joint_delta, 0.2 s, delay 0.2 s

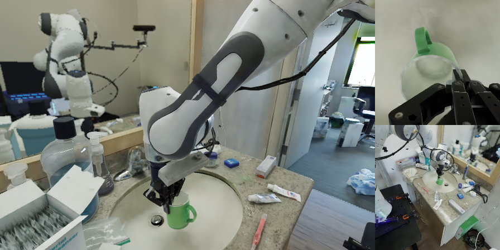R joints 7 41 9 -103 -12 137 22, 597 166 -8, -11 -4 -99, 0 100 -4, 5. Camera 239 441 409, 68 -65 -33, -68 -73 4

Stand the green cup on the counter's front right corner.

R492493508499505489494495
